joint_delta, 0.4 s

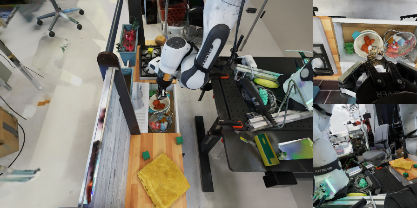R joints -9 55 2 -112 -9 176 -5, 600 -60 59, 16 0 -99, -8 100 -1, 37. Camera 589 478 815, 3 -54 -84, -100 -5 0

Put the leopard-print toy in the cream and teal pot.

R479637508618468526501463
